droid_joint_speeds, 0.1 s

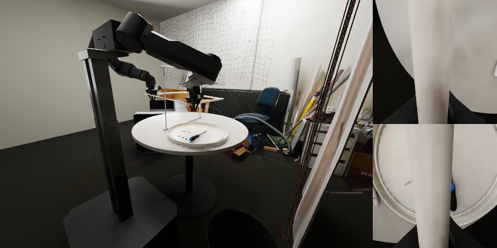R joints -53 47 82 -107 -83 -58 58, 384 -237 190, 10 3 -99, 0 -100 -3, 20. L joints 64 -47 -93 112 92 67 -55, 376 234 219, 8 3 -100, 1 -100 -3, 24. Camera -384 -854 409, 71 63 -31, 67 -75 0

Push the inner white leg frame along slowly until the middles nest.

[-0.06, 0.00, 0.01, -0.04, 0.02, -0.03, 0.03, 0.81, -0.03, -0.01, 0.05, 0.00, 0.01, -0.03, 0.03, 0.76]
